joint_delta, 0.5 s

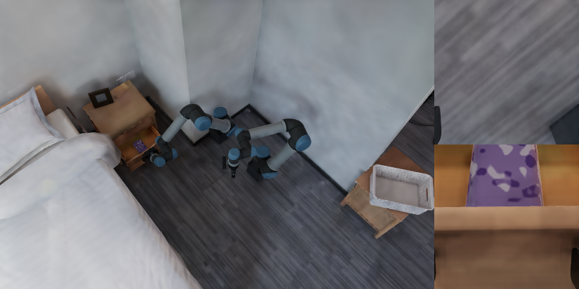R joints -188 -51 94 -140 -140 80, 659 -403 237, -3 -76 -65, -100 4 0, 85. L joints -204 -117 116 -88 -90 18, 322 251 457, -1 0 -100, -67 -74 1, 85. Camera 1203 1055 2947, -33 -37 -87, -75 66 0

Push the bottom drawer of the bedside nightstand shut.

R470502508456504456501
